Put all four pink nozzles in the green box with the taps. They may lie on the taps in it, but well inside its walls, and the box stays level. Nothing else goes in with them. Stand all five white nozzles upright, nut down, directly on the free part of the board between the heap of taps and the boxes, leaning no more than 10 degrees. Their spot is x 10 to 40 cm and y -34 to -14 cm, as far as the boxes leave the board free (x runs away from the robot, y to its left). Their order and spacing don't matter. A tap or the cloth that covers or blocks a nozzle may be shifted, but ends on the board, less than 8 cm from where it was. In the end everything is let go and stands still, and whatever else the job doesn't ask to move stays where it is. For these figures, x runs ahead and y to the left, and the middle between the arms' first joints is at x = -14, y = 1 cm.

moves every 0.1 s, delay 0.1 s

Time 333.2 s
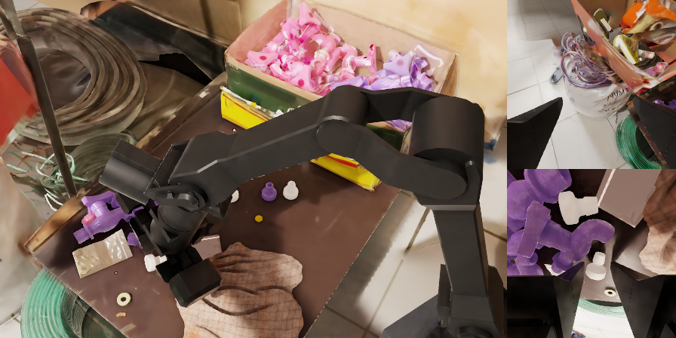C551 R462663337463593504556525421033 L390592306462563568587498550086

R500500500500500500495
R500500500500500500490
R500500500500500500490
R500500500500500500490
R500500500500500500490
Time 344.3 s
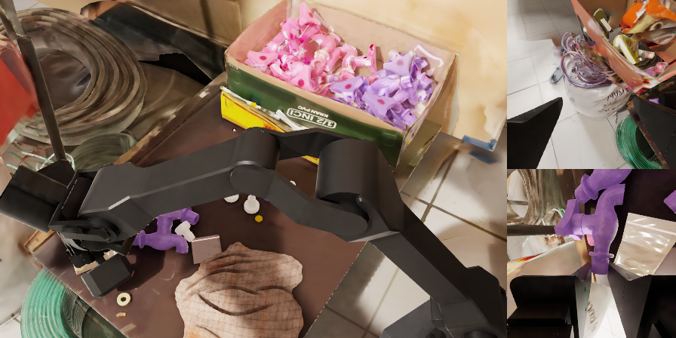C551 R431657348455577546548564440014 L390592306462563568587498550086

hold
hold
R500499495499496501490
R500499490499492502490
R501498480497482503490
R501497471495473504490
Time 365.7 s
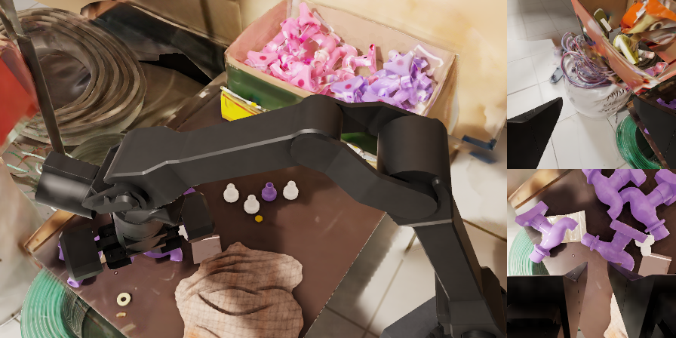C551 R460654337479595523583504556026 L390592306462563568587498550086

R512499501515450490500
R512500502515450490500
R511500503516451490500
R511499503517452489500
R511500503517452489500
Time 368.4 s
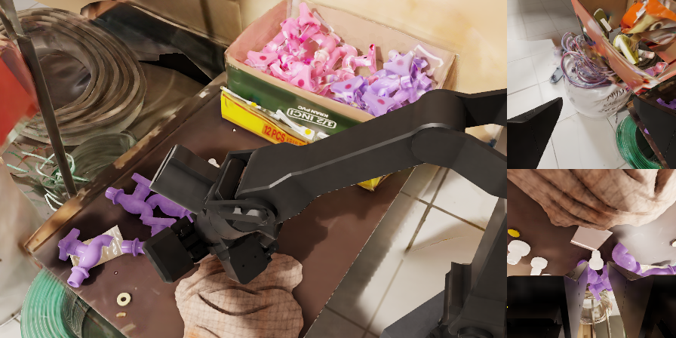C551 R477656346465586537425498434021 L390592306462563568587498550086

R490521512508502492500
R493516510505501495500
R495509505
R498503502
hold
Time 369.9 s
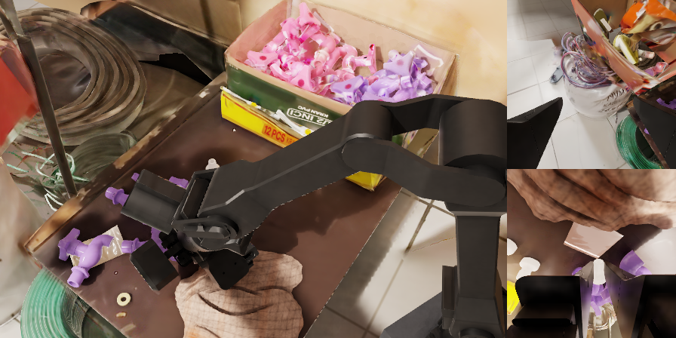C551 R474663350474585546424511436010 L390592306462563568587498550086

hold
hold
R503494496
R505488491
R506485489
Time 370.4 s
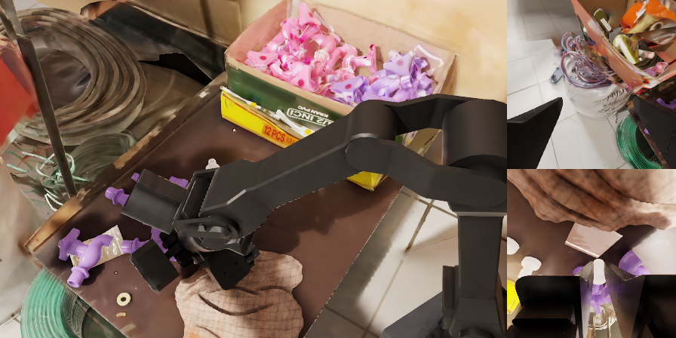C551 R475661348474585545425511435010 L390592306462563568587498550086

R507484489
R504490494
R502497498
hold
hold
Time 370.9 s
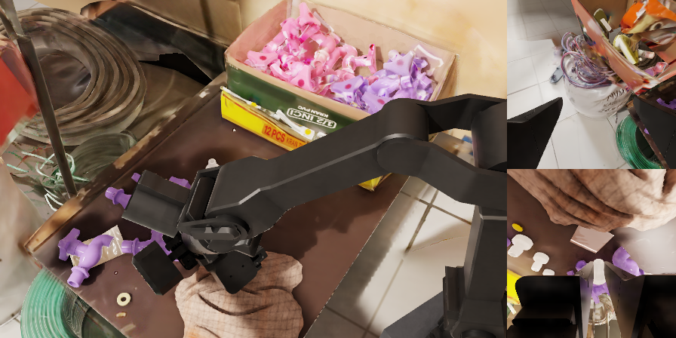C551 R476657346474585546425511435010 L390592306462563568587498550086

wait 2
R502497501498505505500
R504495502497511509500
R508492504493522518500
R512490505490530524500
R516489507488536530500
R517490507487538532500
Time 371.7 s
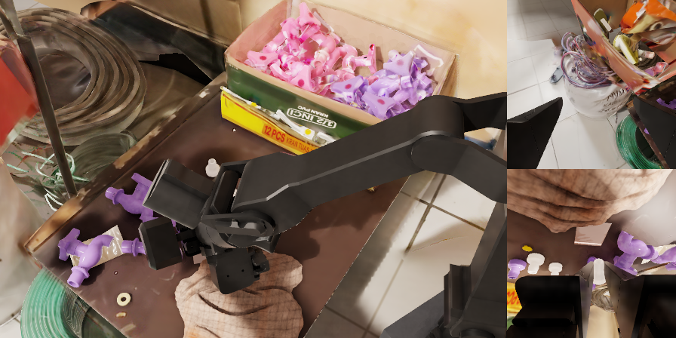C551 R480653347467582547408483465010 L390592306462563568587498550086

R519492508485538533500
R519493509485537533500
R520495508484536534500
R519495508484536534500
R520497508484535535500
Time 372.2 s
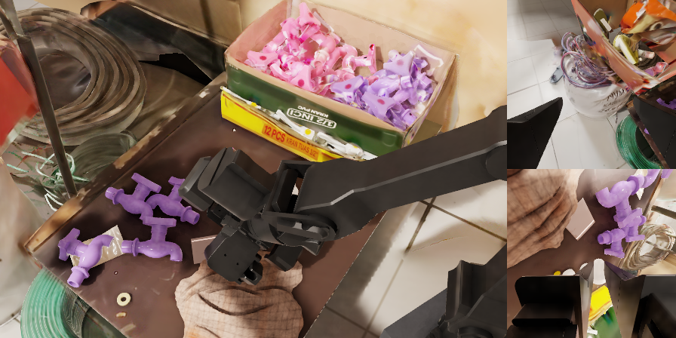C551 R490650352456572555438432540010 L390592306462563568587498550086

R519498508484534536500
R520500509483533537500
R520500509482532537500
R521503509482530538500
R519504508483529539500
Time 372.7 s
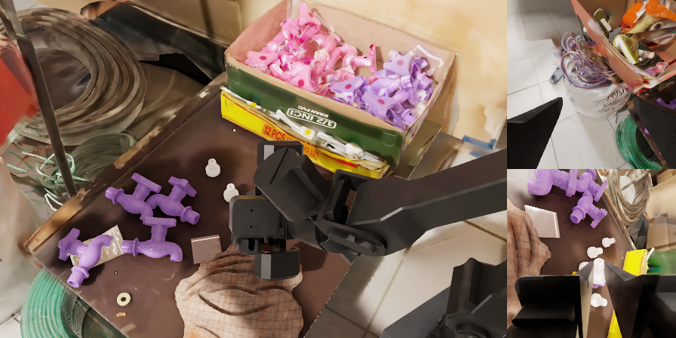C551 R499649356451561563511433573010 L390592306462563568587498550086

R519508508482529540500
R518508507482528541500
R516512507484523536500
R512515507487519532500
R506518506492511520500
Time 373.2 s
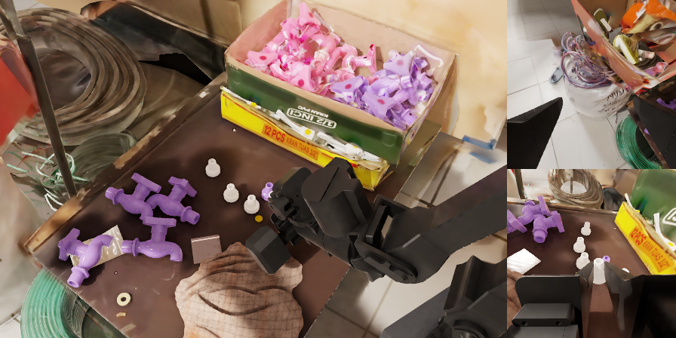C551 R507654360448547572575484564010 L390592306462563568587498550086

R502518504496506510500
R500513502498502503500
R500509500
R500504500
hold
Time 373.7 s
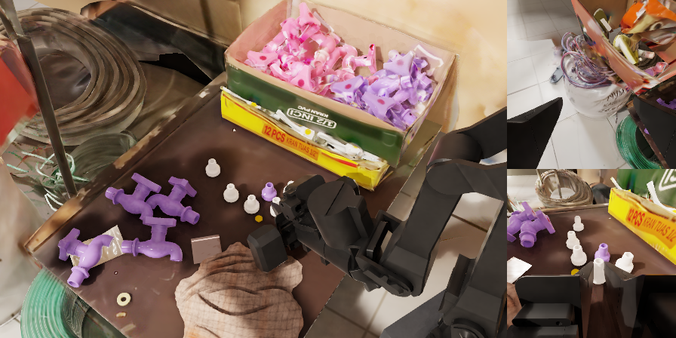C551 R508660361448544574582499558010 L390592306462563568587498550086

R500501500500499500516
R500501500500499500516
R500501499500500500510
hold
hold
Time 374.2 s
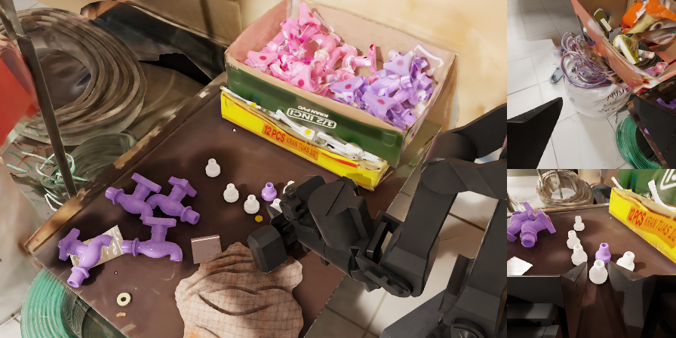C551 R508660361448544573581499558026 L390592306462563568587498550086

hold
hold
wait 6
R501493499
R502487497
R506470498497500497508
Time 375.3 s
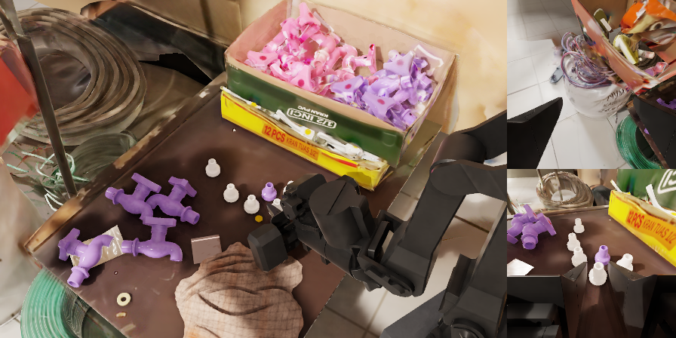C551 R508658361448543573581499558026 L390592306462563568587498550086

R509456499495501495508
R515444507491503493520
R517436513489505493514
R521432522488508494523
R525438526487510493513
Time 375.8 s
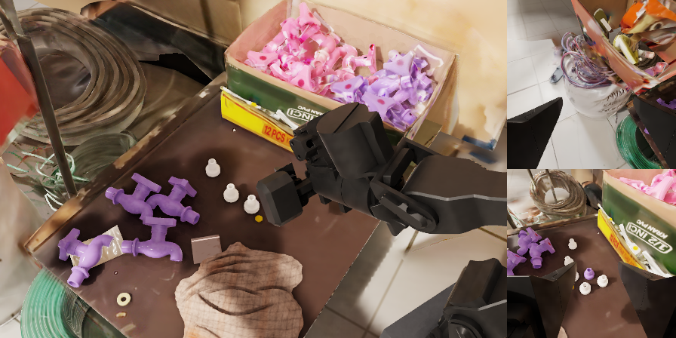C551 R514634365457558569584499554055 L390592306462563568587498550086

R530443534486513495522
R533448537485515496512
R537458543485517498513
R539465547485518499500
R540482550485517500500
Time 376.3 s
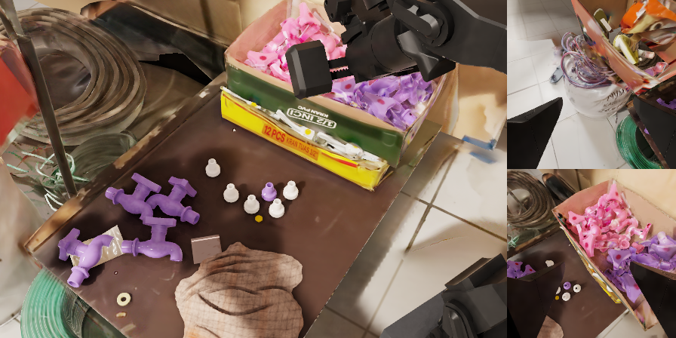C551 R531606386481578559596504527086 L390592306462563568587498550086

R539493550485515502500
R530504537489511502500
R519505525493507502500
R507504511497502501500
R503502504
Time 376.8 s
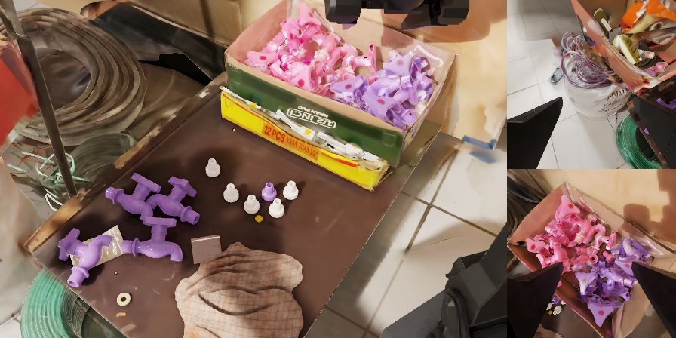C551 R544606403488587548599509509086 L390592306462563568587498550086

hold
hold
hold
hold
hold
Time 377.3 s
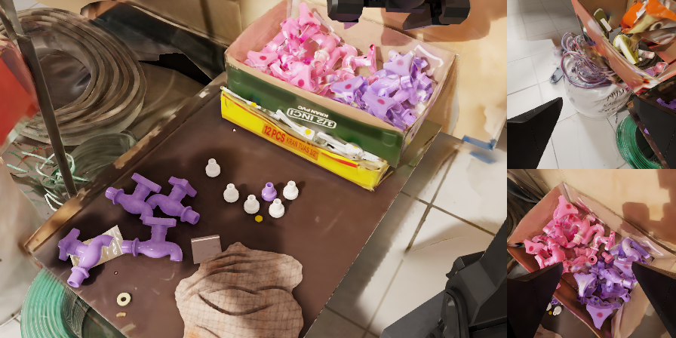C551 R544607403488587547599510509086 L390592306462563568587498550086

hold
hold
hold
hold
hold
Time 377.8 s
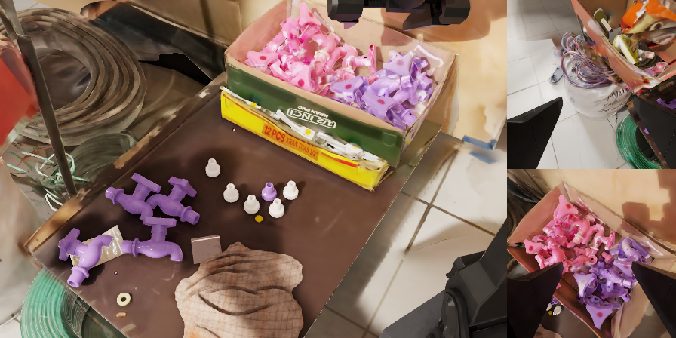C551 R544607403488587547599509509086 L390592306462563568587498550086

hold
hold
hold
hold
hold
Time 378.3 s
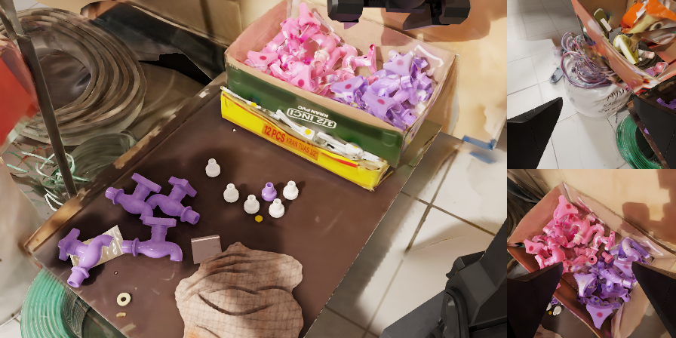C551 R544607403488587547599509509086 L390592306462563568587498550086

done
